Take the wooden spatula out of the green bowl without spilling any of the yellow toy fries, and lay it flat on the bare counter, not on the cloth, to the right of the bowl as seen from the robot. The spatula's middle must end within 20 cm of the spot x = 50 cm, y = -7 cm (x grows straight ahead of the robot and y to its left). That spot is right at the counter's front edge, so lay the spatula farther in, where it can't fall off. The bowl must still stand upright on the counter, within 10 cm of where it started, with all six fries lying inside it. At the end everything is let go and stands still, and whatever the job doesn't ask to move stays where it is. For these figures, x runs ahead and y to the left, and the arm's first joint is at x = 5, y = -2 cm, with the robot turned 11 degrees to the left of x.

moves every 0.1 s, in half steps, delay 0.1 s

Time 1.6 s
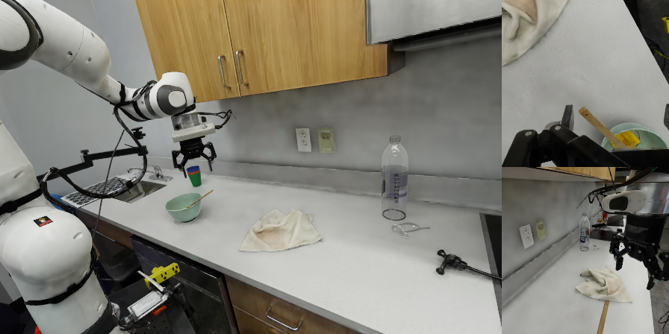C518 R439570463499600498408499460088e395464359

R465562637504424499500
R471566629504430499500
R482556601502448499500
R492544579502462499500
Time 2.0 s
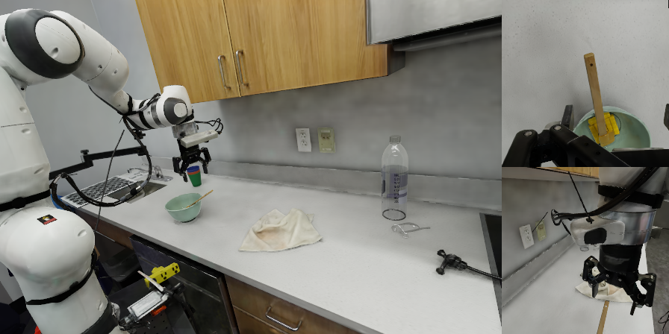C518 R431579480499600499429499430088e401467373

R503524553504476499500
R509508537503486497500
R509498524503490497500
R510492520503494497500
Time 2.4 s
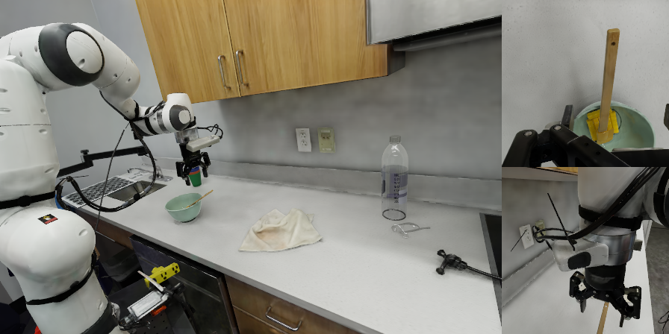C518 R430584485498600498437498422088e404470380

R507492517503494497500
R506494515503496497500
R506496513
R503500510
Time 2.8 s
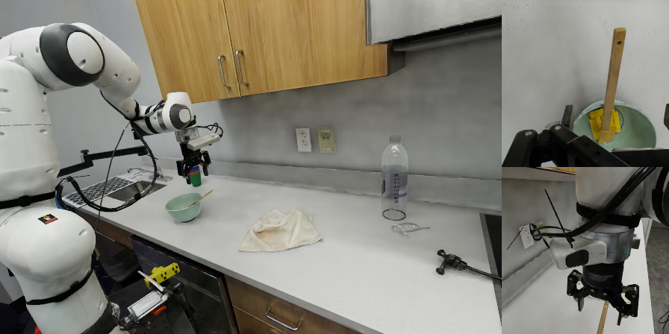C518 R431583487499600499439499421088e405471380

R502502506
hold
hold
hold
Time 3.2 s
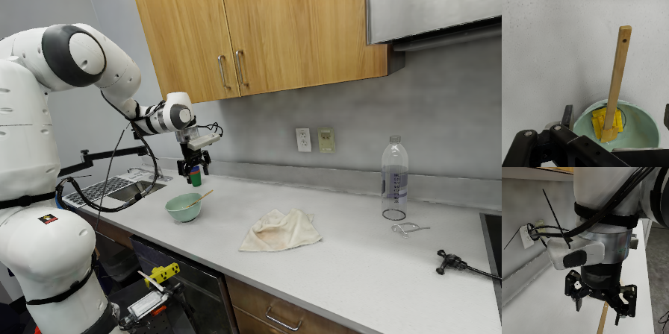C518 R431583488500600500439500421088e405471381

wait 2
R495510497
R491522496
R486550494
R483578490500498500500
R484594488500500500488
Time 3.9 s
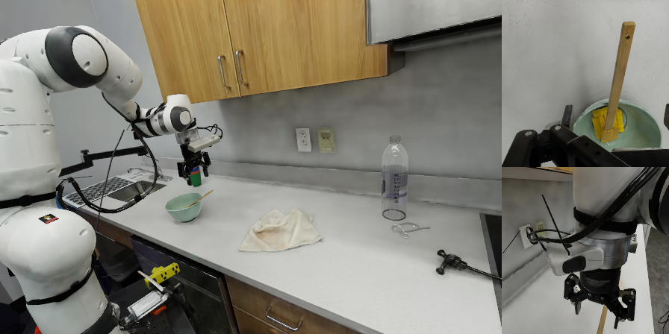C518 R430586489500600500440500420088e405472382

R488600487500502500488
R492582488500502500487
R495562489
R497536490499504498495
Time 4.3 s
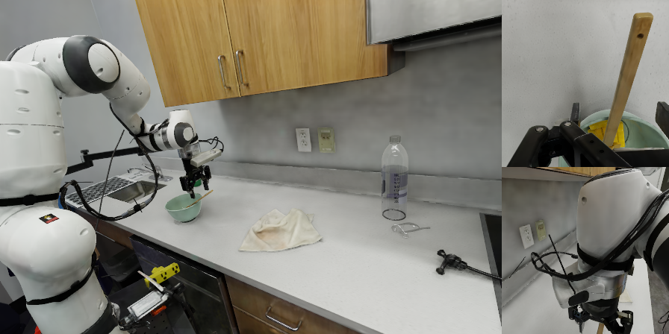C518 R428600488499600500442500419074e408474387

R499520490499506498500
R499506490499506498460
R499498490499506498460
R499496490499506498460
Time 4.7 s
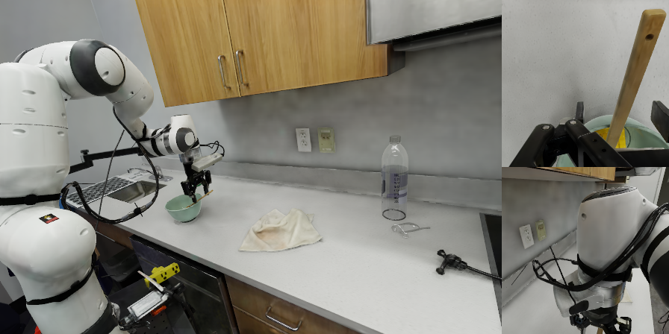C518 R428603488499600500442500419063e409476388

R499496490499506498460
R499496490499506498460
R499496490499506498460
R499496490499506498469
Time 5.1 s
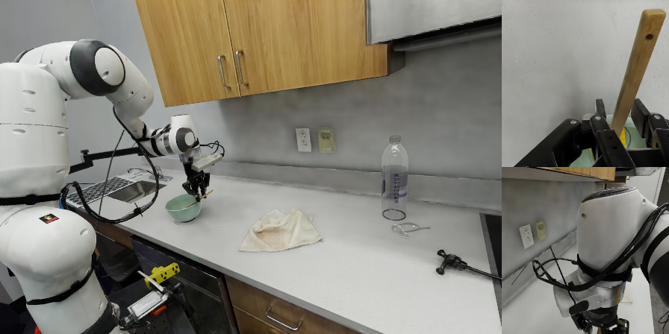C518 R428603488499600500442500419027e409476388

R499496490499504498478
R499496490500502500485
R502496491500502500485
R502496491500502500485
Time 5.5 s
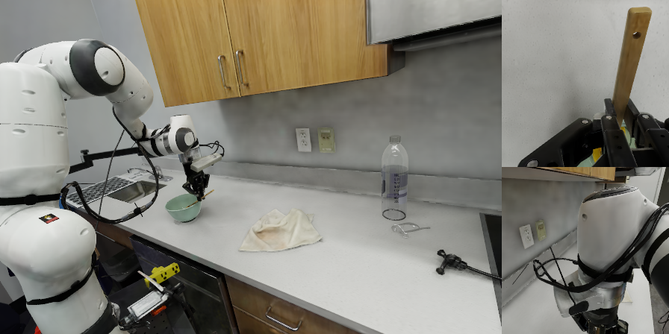C518 R428603488500600500440500420015e408476388

R500496494
R499498496
hold
hold
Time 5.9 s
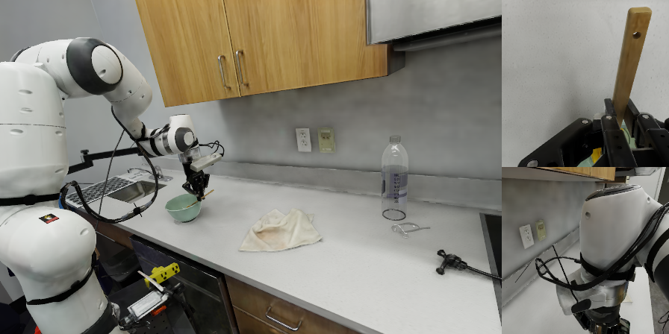C518 R428603487500600500440500420015e408475387

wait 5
R499496502
R499492502
R501478502504500505490
R501466502507500510490
R505454496514498519490
R512446490518496526490
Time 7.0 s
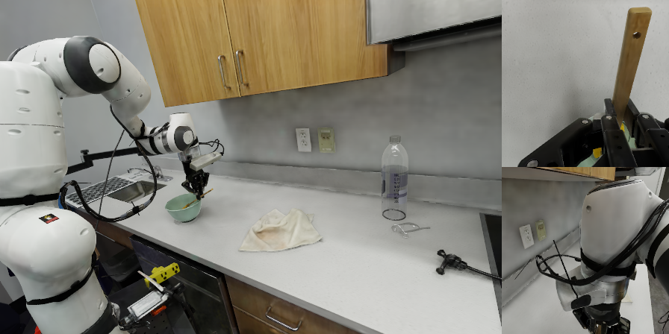C518 R428601487497600502438500421015e408474386

R516444483523496529490
R519446480523496529490
R519450478522496527490
R518452476522494527490
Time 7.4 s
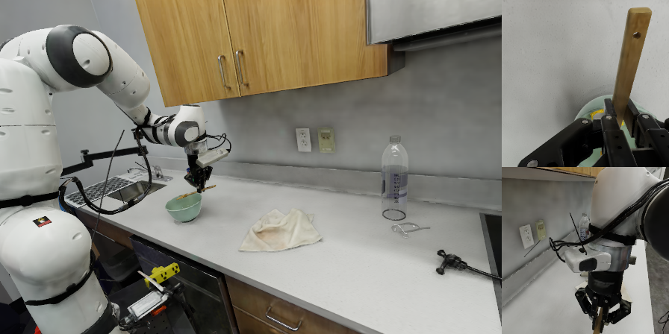C518 R431593486483598512438499422015e408471380

R512462478519494522490
R506470477514492519490
R497480482506492513490
R488486487503492510490
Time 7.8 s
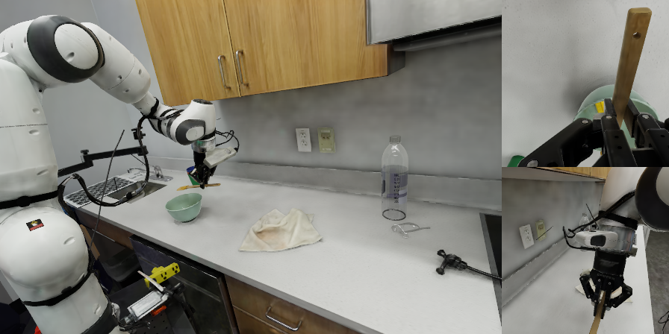C518 R435588484475594522437501422015e407469375

R483490492500492506490
R483492492500492506490
R486492494499494504490
R488492493499494504490
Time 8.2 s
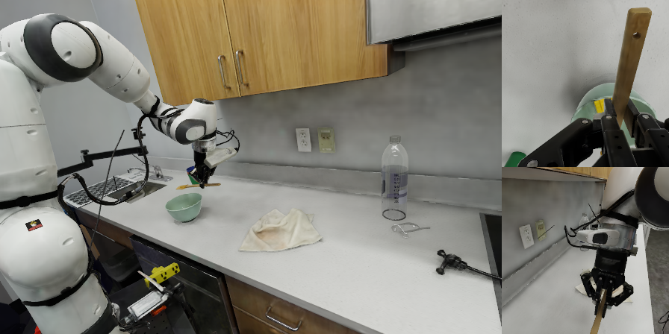C518 R435587484473594523438501422015e407469375

R490492495499494504490
R494494495
hold
hold
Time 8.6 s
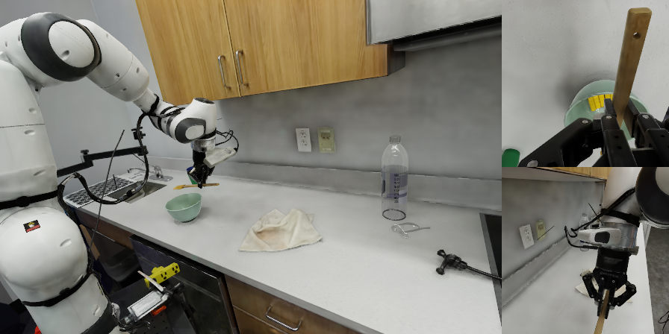C518 R433587483471593522440500420015e407469374

hold
R499500504
R499500504
R501500504
R501500504
R501502504
R501500504
R501500504
R511502495
R519502486
R544504458501502502490
R566506435
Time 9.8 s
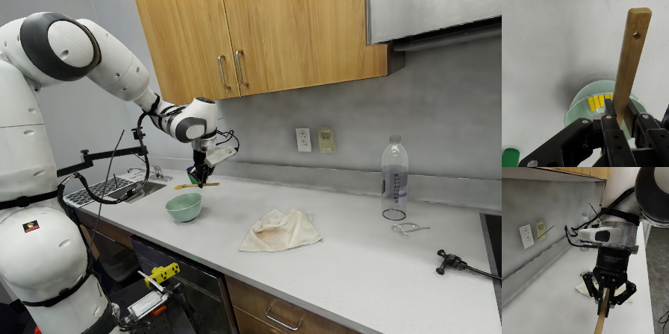C518 R434586482471593522440500420015e407469373

R593506404502502501490
R605506382502504501490
R610504370
R607502367502504501490
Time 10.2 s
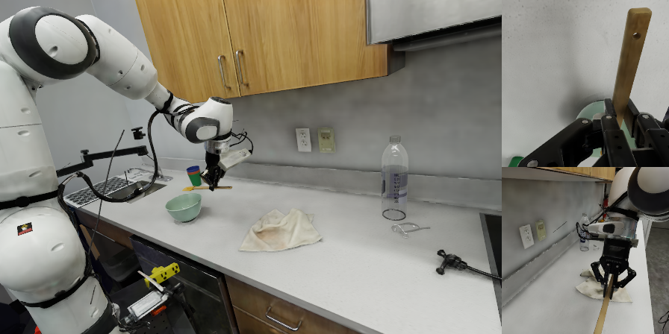C518 R447587473470592523439500421015e409468371

R604502370
R602504370503502503490
R600506373503502503490
R603508374503502503490
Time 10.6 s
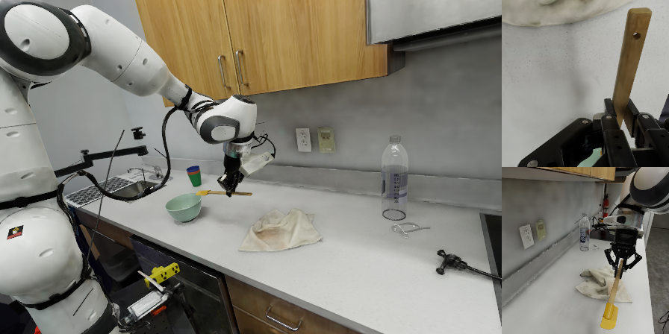C518 R467588452469592525437500422015e411467366

R603510376503502503490
R606512379503502503490
R612514384503502503490
R617518387
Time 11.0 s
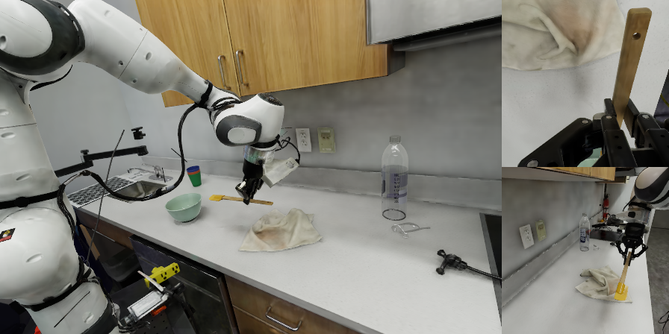C518 R483588433468590529435501424015e415468362

R619524386499500504490
R621530386497500505490
R622534383497500505490
R626538382
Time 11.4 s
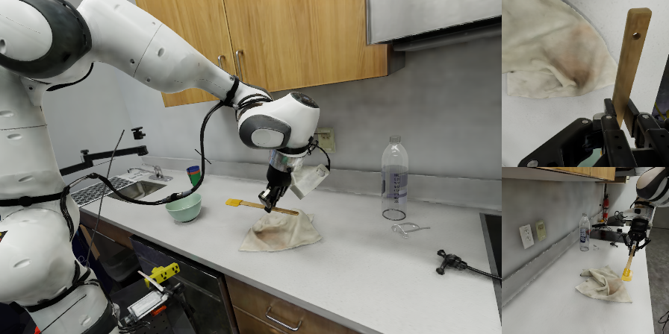C518 R499589416468589532433502426015e423470360

R626542382497498505490
R626546382497498505490
R626554382497498505490
R626560382495498506490
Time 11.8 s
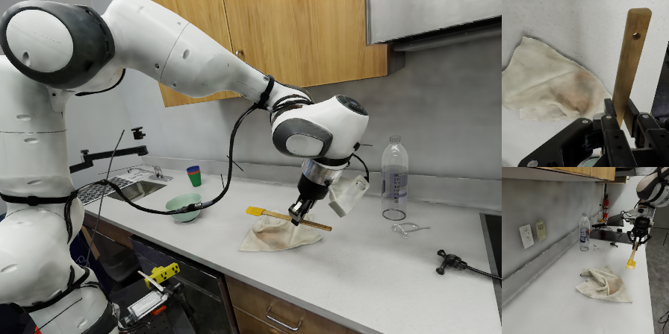C518 R517592399467588535431503428015e435476359

R623572385495498506490
R621582387495498506490
R611602397495496504490
R603618403495496504490
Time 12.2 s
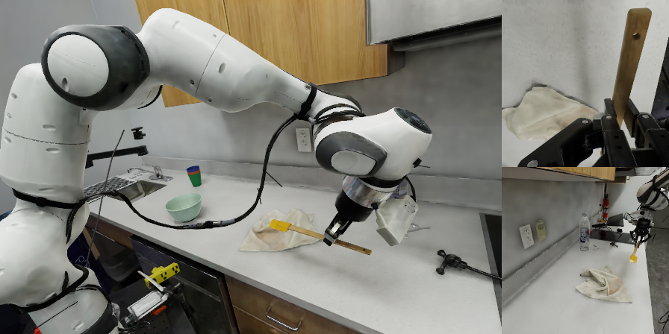C518 R533600383467587536430503429015e449486356

R581630426493494504490
R561634445493494504490
R540620467493494504490
R525602480494494502490
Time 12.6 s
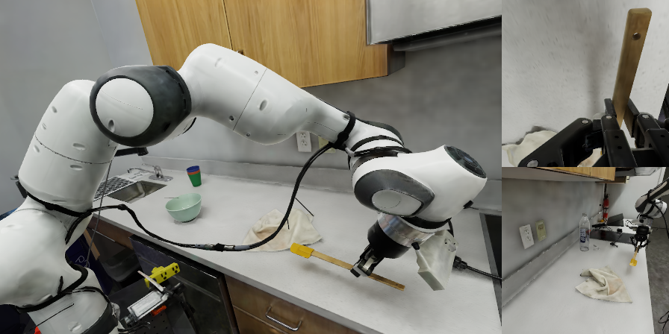C518 R543616372466587536430502429015e460500353

R519576488494494500490
R516558491493496498490e521540486
R516542491495498497490e516528483
R516534489495498497490
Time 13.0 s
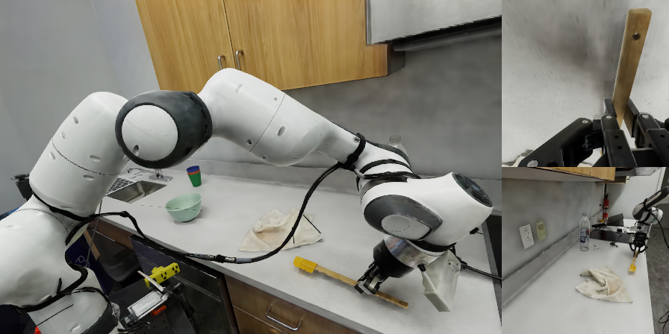C518 R544626372464586536431501427015e465508352

R515526487493500498490
R513524488493500496490
R510522491491500498490
R508522491491500498490
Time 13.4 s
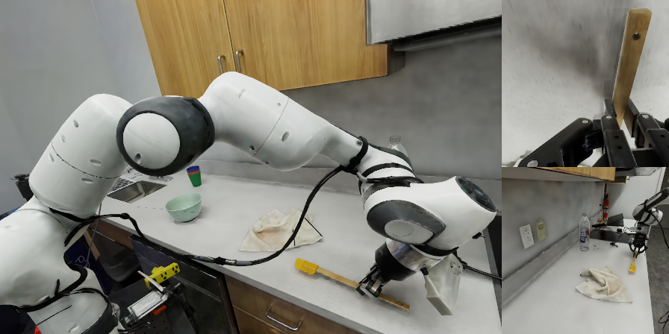C518 R545627371464586536431502427015e466509351

R508522491491500498490
R508520493493502498490
R507514494
R503506497
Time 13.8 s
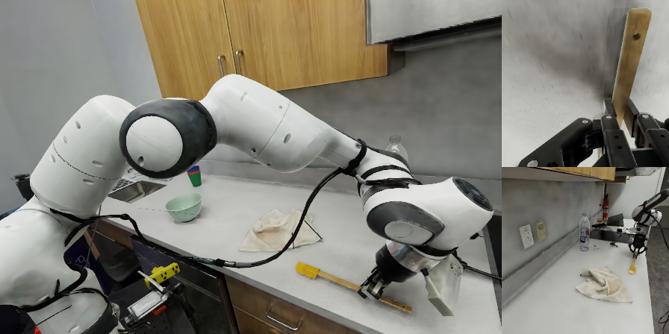C518 R546629370464587534432500427015e466510351

hold
hold
hold
hold
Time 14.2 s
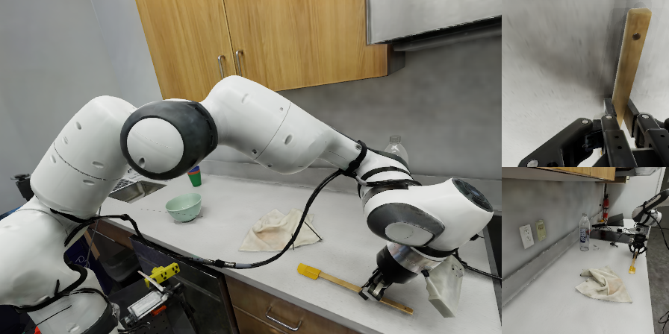C518 R546630370465588533431500427015e466511351

R500500500500500500517
R500500500500500500517
R500500500500500500517
R498500501500500500509
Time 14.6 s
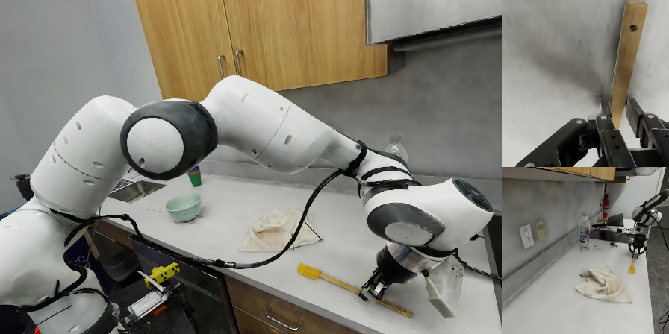C518 R546630370465588533431500427027e466511351

hold
hold
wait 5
R500488500500500500524
R500476500500500500524
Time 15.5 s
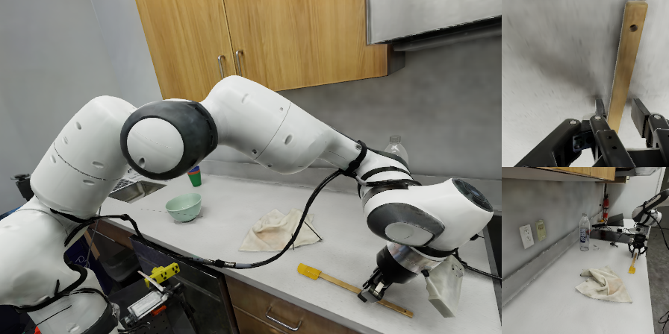C518 R546630370465588533431500427033e466511351

R501446498500500500540
R503414495500500500534
R504386493501500502536
R500368487501498504527
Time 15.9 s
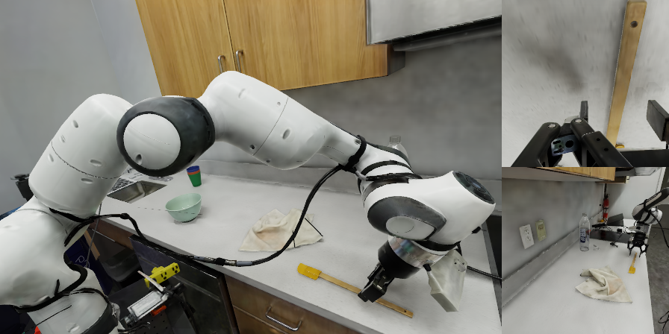C518 R548625370466588533431501428065e465509351

R501368483501498504519
R502378479501498504511e479462479
R499406482e486474481
R496430485
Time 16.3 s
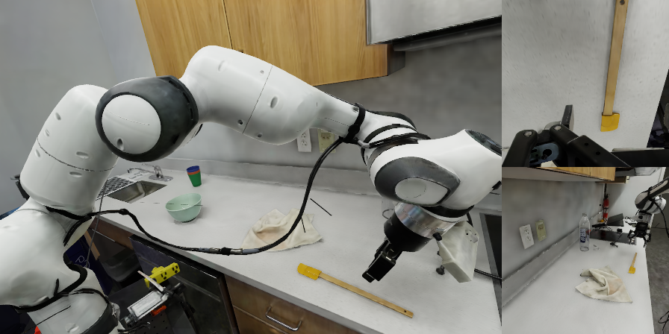C518 R550610369467588533431501428088e462503349

R491458492502498506500
R489474497500498506500
R486484502500498506500
R486484502500498506500
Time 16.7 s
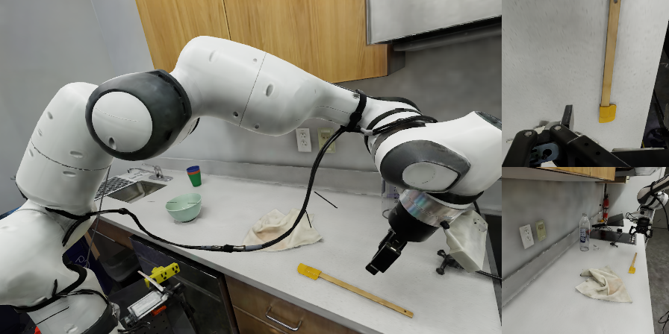C518 R551603366467589533431501428088e461501347

R488484501502498506500
R487484500502498506500
R492486500
R496490499
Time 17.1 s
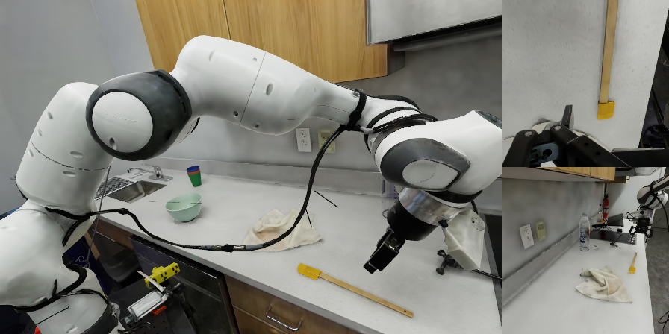C518 R550602367465588533431500427088e461501348

R498494499
hold
hold
hold
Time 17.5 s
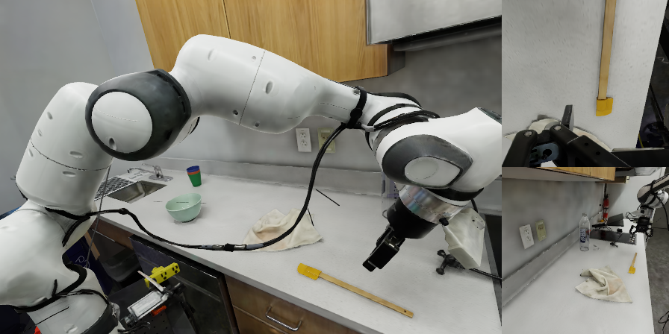C518 R550601367465587533431500427088e461501347

hold
hold
hold
hold
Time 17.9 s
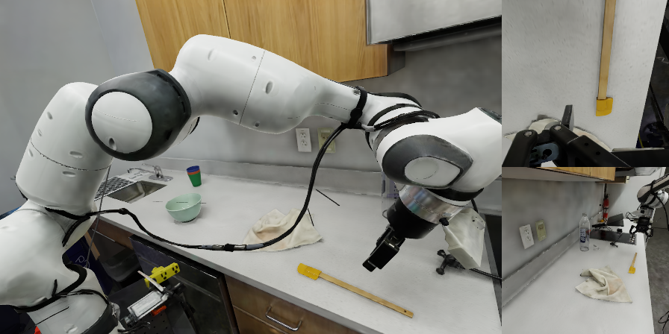C518 R550601367465587533431500427088e461501347

hold
hold
hold
hold
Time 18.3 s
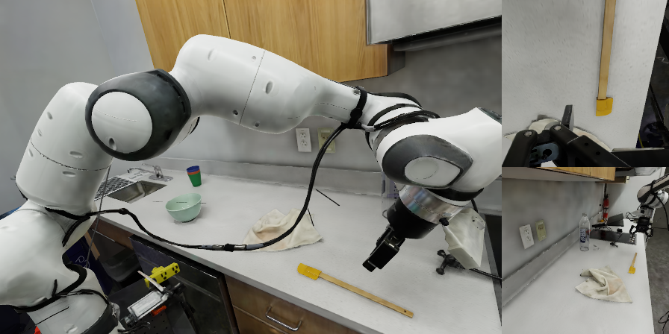C518 R550601367465587533431500427088e461501347

hold
hold
hold
hold
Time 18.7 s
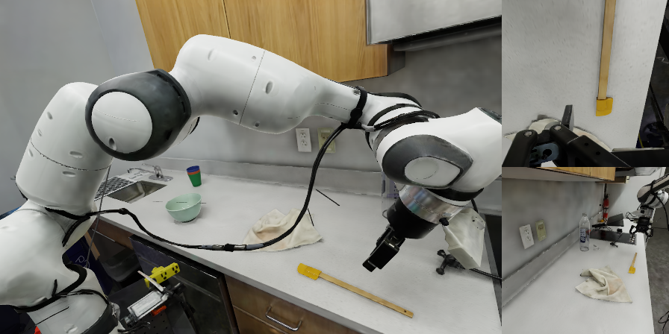C518 R550601367465587533431500427088e461501347

done
